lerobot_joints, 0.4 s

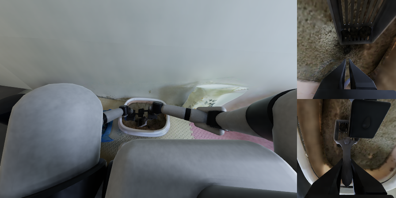R joints -31 17 -68 -94 -26 60 -54, 437 31 134, 6 12 -99, 100 3 6, 21. L joints -24 38 -53 -81 -26 23 -51, 464 195 49, 3 -10 -99, -100 3 -4, 9. Torso joints 26. Base. Camera 64 59 753, 69 -1 -72, 0 -100 1
{"right_j1.pos": -30.6, "right_j2.pos": 17.0, "right_j3.pos": -68.5, "right_j4.pos": -94.4, "right_j5.pos": -25.9, "right_j6.pos": 60.0, "right_j7.pos": -53.9, "right_grip.pos": 24, "left_j1.pos": -24.3, "left_j2.pos": 38.1, "left_j3.pos": -53.4, "left_j4.pos": -80.9, "left_j5.pos": -25.8, "left_j6.pos": 23.4, "left_j7.pos": -51.0, "left_grip.pos": 10, "t1.pos": 25.7, "forward.pos": 0.0, "left.pos": 0.0, "turn_left.pos": 0.0}

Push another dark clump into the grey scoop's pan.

{"right_j1.pos": -29.4, "right_j2.pos": 15.4, "right_j3.pos": -67.8, "right_j4.pos": -91.5, "right_j5.pos": -26.7, "right_j6.pos": 59.0, "right_j7.pos": -53.0, "right_grip.pos": 0, "left_j1.pos": -23.9, "left_j2.pos": 36.8, "left_j3.pos": -52.9, "left_j4.pos": -78.7, "left_j5.pos": -26.9, "left_j6.pos": 22.7, "left_j7.pos": -51.0, "left_grip.pos": 9, "t1.pos": 25.7, "forward.pos": 0.0, "left.pos": 0.0, "turn_left.pos": 0.0}
